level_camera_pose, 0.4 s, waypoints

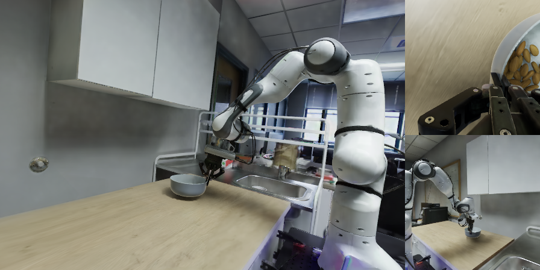R 48 266 915, -21 98 -1, -98 -21 5, 6. Camera 496, 1 5 100, 99 -10 0
R512566479479598499402479505006

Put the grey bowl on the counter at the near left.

R509558434479598496404479481000
